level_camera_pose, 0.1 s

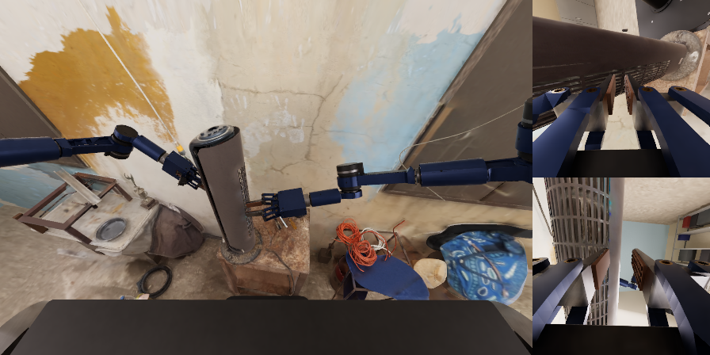R -55 503 355, -98 21 -3, 4 1 -100, 29. L -205 507 446, 77 59 -23, -57 81 17, 12. Base. Camera 858, 0 71 71, 100 0 0
R486626339402521497504501400029 L449627362577559477443581517012 B500500500

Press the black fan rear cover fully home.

R486626339402520496504501400030 L449627361577559476444581517014
